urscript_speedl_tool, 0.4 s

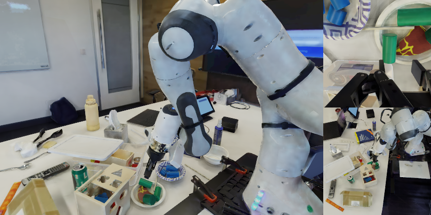R -41 549 676, -24 95 20, -25 14 -96, 45. Camera 651, 1 34 94, 100 -3 0

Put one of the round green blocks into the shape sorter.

speedl(in_tool([0.007, 0.004, 0.027, 0.01, -0.01, 0.00]), a=5)
rq_move(120)
